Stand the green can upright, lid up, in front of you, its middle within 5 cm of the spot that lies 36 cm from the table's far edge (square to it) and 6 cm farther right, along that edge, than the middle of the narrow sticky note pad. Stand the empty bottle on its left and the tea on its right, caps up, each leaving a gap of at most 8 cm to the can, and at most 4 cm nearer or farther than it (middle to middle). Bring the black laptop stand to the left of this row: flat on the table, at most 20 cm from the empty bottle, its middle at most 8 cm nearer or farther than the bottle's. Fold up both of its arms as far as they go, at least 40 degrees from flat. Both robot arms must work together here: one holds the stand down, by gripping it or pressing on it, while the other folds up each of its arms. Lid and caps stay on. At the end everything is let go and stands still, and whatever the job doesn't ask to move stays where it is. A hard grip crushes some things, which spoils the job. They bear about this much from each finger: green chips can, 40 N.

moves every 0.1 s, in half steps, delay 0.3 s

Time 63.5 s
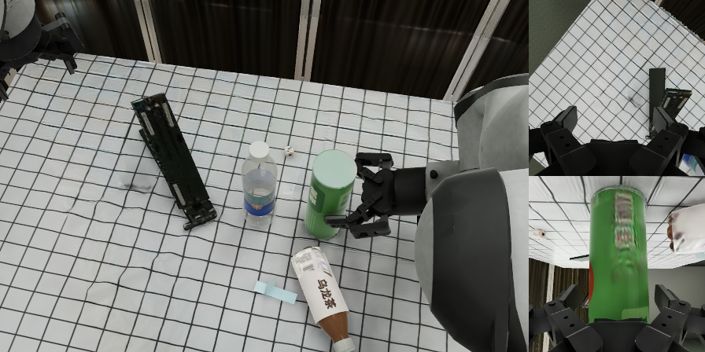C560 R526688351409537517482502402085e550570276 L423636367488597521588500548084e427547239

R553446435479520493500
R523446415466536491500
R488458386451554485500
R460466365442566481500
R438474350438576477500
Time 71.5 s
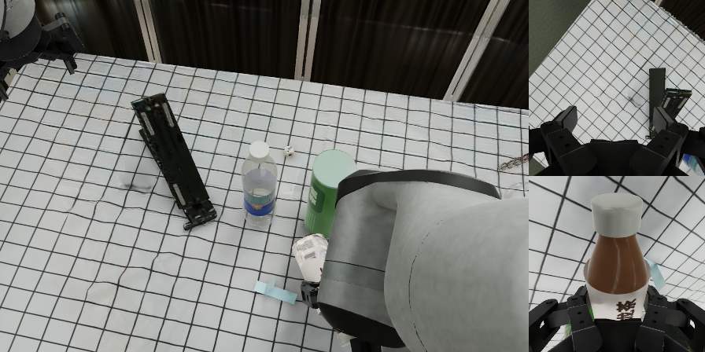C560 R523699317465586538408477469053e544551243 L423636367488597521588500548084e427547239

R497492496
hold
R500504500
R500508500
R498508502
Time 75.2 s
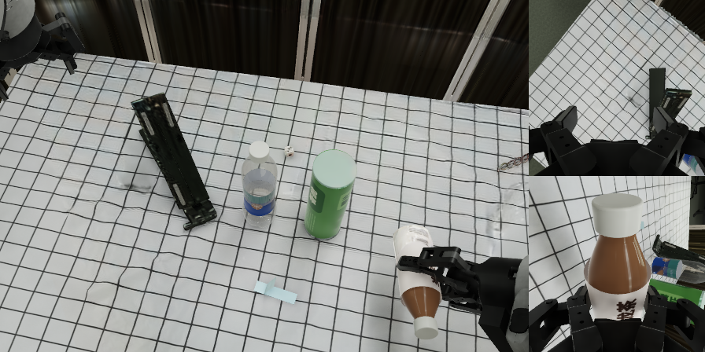C560 R556681316432565535446424536053e565548231 L423636367488597521588500548084e427547239

R545526592393516539490
R534536598394514533490
R522540602397512526490
R504544590412510522490e512616642
R488542579428508517490e513604609
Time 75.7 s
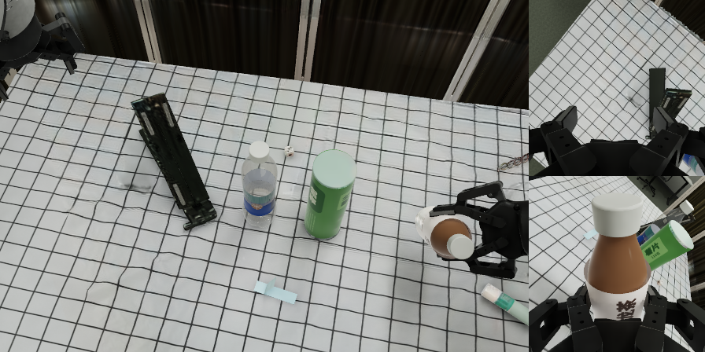C560 R565678331418556516482450584053e562557257 L423636367488597521588500548084e427547239

R470534551454506515490
R456524529472504513490
R445516513488504512490
R440508503496504513490
R444508503502506510490
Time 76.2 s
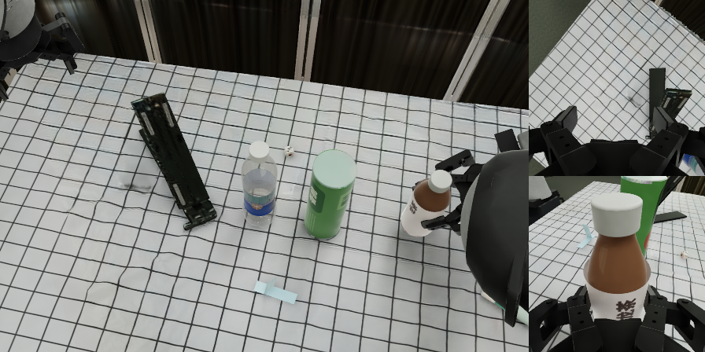C560 R563689345415553493490497599053e559575281 L423636367488597521588500548084e427547239

R450510502504506510490
R465512499503508508490e478504503
R477512497503508508490e481508507
R489510498505506505490
R498506498505506505490
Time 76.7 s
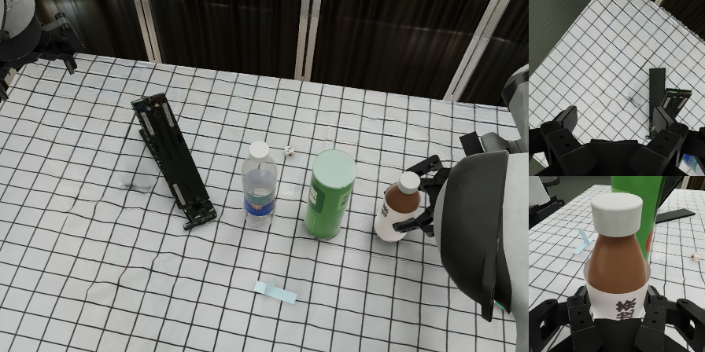C560 R553695346414550490489502599053e557579284 L423636367488597521588500548084e427547239

R502502498507504505490
R502504498507504505490
R502502498507504505490
R502502498507504505490
R502502498507504505490
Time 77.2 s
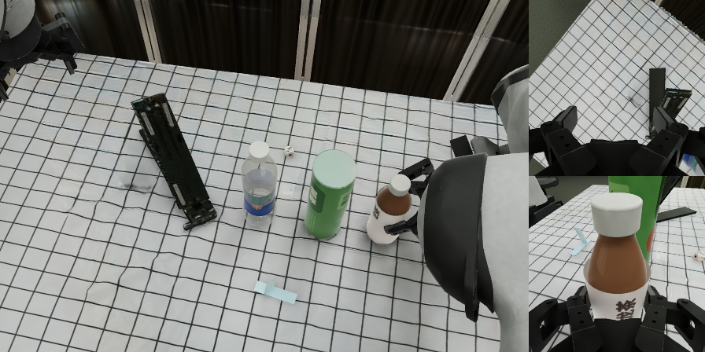C560 R551697346414550490490503599053e554580285 L423636367488597521588500548084e427547239

R502502498507504505490
R502504498507504505490
R501502496505502503490
R500502498
hold
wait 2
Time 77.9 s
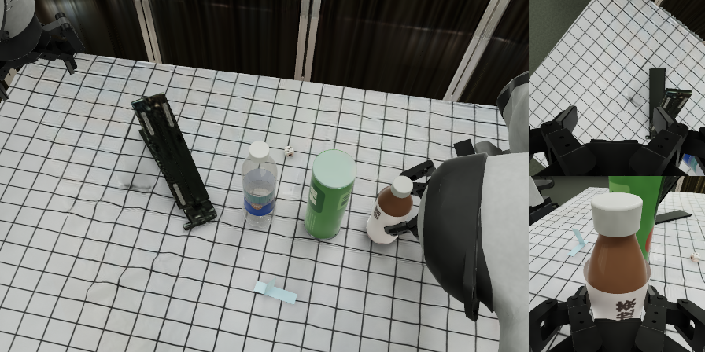C560 R551697346412548493492500600053e554580285 L423636367488597521588500548084e427547239

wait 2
R500502498500500500532
R500502498500500500532
R500502498500500500532
R499502496500500500525
R504496497500500500513
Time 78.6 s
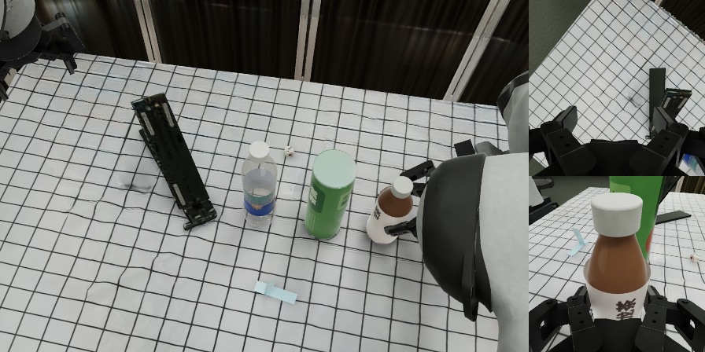C560 R551697346413548493492500600056e554580285 L423636367488597521588500548084e427547239

R508492497
R520482499e498500500
R533476501e502500500
R553464502
R565456504
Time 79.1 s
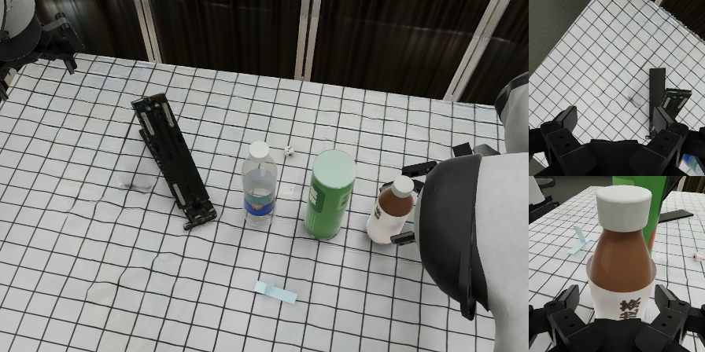C560 R551698346413548493491500600085e554581286 L423636367488597521588500548084e427547239

R580446506
R592440504
R599432499496496503500
R605426496494496503500
R594426493492496501500
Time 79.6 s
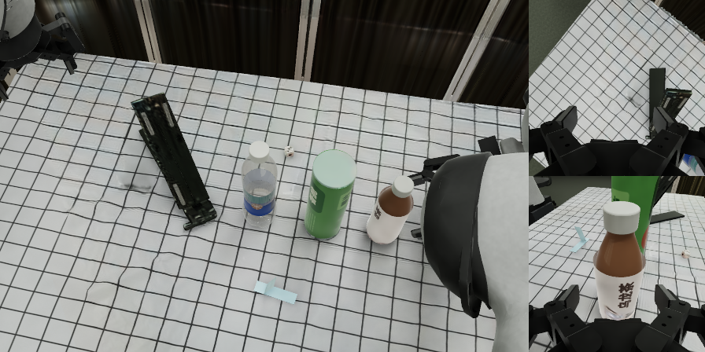C560 R560692347413549496494498600085e555580285 L423636367488597521588500548084e427547239

R582430493492496501500e532502499
R557446491490496500500e518504501
R537464490489496498500
R521484491488494498500
R511494490488494498500
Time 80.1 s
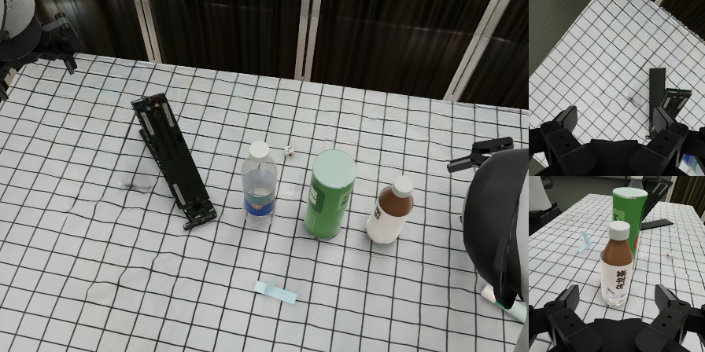C560 R576680347412547497494495600085e562579285 L423636367488597521588500548084e427547239

R508496489488494498500
R508496489488496498500
R508494489488496498500
R510492488488496498500
R509492493489498498500
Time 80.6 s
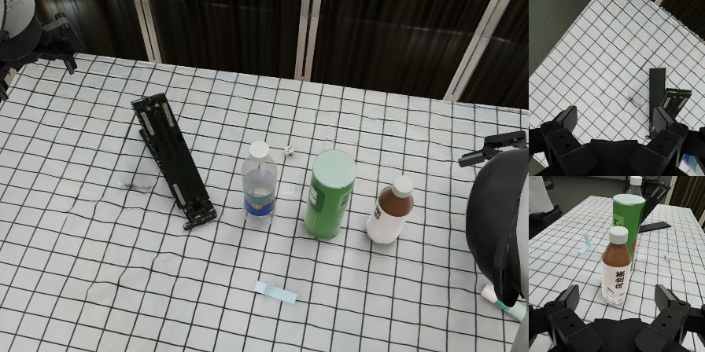C560 R578678347412547497494494600085e563580285 L423636367488597521588500548084e427547239

R510494496494498499500
R508496497
R506498497
R504500499
hold
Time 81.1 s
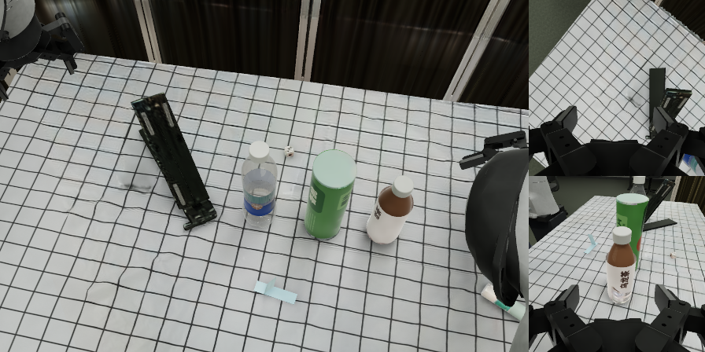C560 R579677346413548493491500600085e563580285 L423636367488597521588500548084e427547239

hold
hold
R496500503
hold
hold
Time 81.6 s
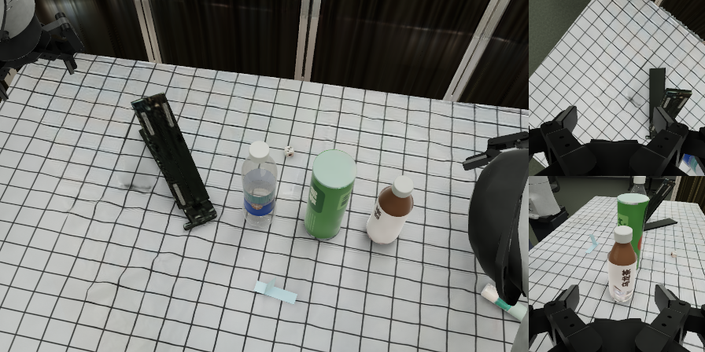C560 R580677346412548492492500600085e563580285 L423636367488597521588500548084e427547239

hold
hold
hold
hold
hold
hold
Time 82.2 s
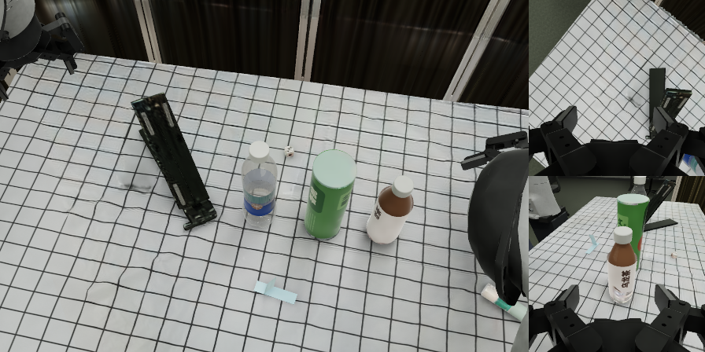C560 R579677346412547492491500600085e563580285 L423636367488597521588500548084e427547239

hold
hold
hold
hold
hold
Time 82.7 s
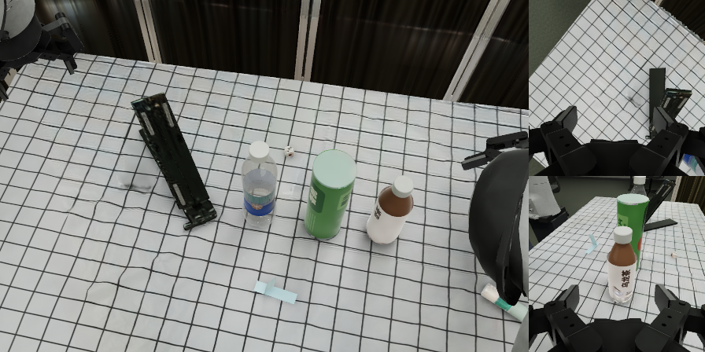C560 R579677346412547492491500600085e563580285 L423636367488597521588500548084e427547239

hold
hold
hold
hold
hold
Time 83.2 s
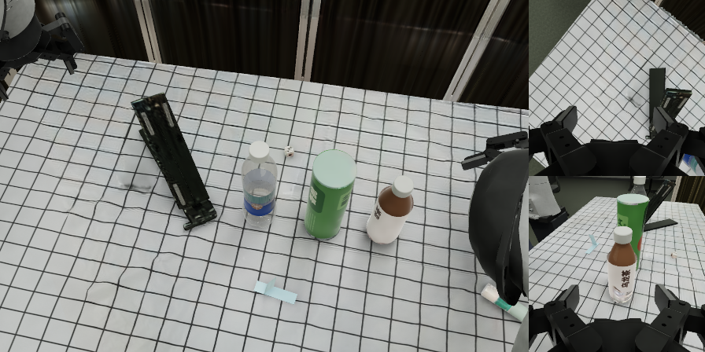C560 R579677346412547492491500600085e563580285 L423636367488597521588500548084e427547239

done
